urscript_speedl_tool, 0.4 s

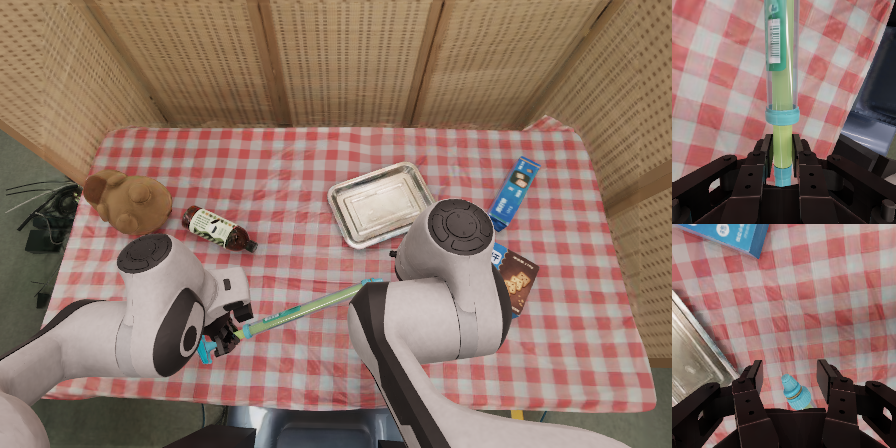R 136 691 151, 0 100 4, -20 4 -98, 48. L -208 767 57, 11 96 -24, 32 -26 -91, 17. Camera 884, 0 93 36, 100 0 0

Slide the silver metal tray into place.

speedl(in_tool([-0.047, -0.046, 0.004, 0.00, 0.01, 0.35]), a=5) # right
rq_move(111) # right
speedl(in_tool([-0.109, -0.033, -0.013, -0.01, 0.04, -0.13]), a=5) # left
rq_move(255) # left
